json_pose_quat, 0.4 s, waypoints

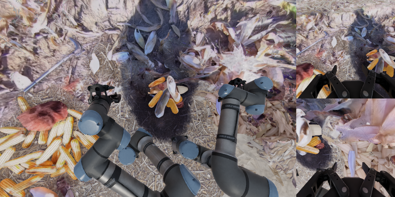R 318 -507 214, -12 10 -99, 0 -100 -10, 87. L 377 268 423, 51 1 -86, -2 -100 -3, 87. Camera 214 93 1144, 17 -6 -98, -8 -100 4
{"right": {"position": [0.318, -0.507, 0.214], "rotation": [0.050, -0.997, -0.002, 0.061], "gripper": 0.087}, "left": {"position": [0.377, 0.268, 0.423], "rotation": [0.011, -0.965, 0.011, -0.262], "gripper": 0.087}}

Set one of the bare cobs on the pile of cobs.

{"right": {"position": [0.317, -0.504, 0.224], "rotation": [0.068, -0.995, -0.003, 0.068], "gripper": 0.088}, "left": {"position": [0.410, 0.207, 0.370], "rotation": [0.027, -0.955, 0.225, -0.193]}}
